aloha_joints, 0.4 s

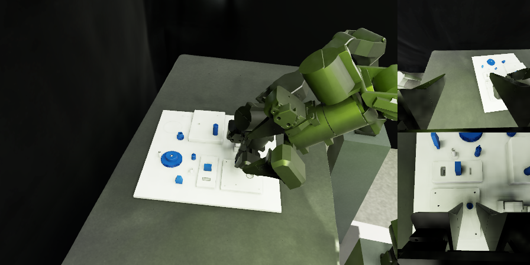R joints 41 120 88 -38 14 33, 383 31 37, 42 4 -91, 10 -100 0, 25. L joints 1 69 75 -45 0 -1, 348 254 287, 78 1 -63, 2 -100 1, 86. Camera 346 694 693, 17 -74 -65, -97 -23 0
[0.015, 1.201, 1.314, -0.793, -0.001, -0.009, 1.00, 0.719, 2.093, 1.536, -0.658, 0.248, 0.578, 0.29]

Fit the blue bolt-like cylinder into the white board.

[0.015, 1.201, 1.314, -0.793, -0.001, -0.009, 1.00, 0.684, 2.053, 1.613, -0.767, 0.236, 0.545, 0.35]
